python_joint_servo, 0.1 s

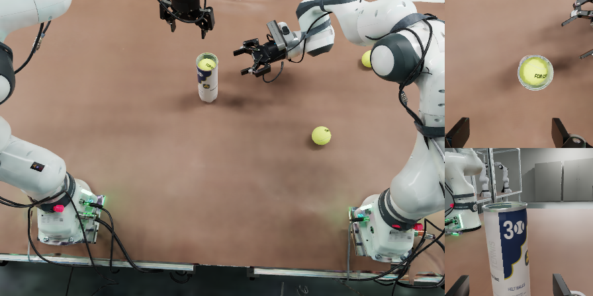R joints 19 44 7 -97 85 104 -140, 495 -18 148, -33 93 -16, 94 33 -3, 84. L joints -18 2 -27 -103 2 106 -34, 417 133 370, 1 1 -100, -20 -98 -1, 85. Camera -277 14 1124, 40 0 -91, 5 -100 2
right.servo_j([0.324, 0.772, 0.122, -1.699, 1.489, 1.815, -2.448])
right.gripper.move(0.084)
left.servo_j([-0.322, 0.028, -0.470, -1.799, 0.037, 1.844, -0.595])
left.gripper.move(0.085)

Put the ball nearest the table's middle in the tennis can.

right.servo_j([0.311, 0.710, 0.111, -1.743, 1.458, 1.794, -2.432])
right.gripper.move(0.085)
left.servo_j([-0.309, -0.026, -0.457, -1.857, -0.002, 1.856, -0.542])
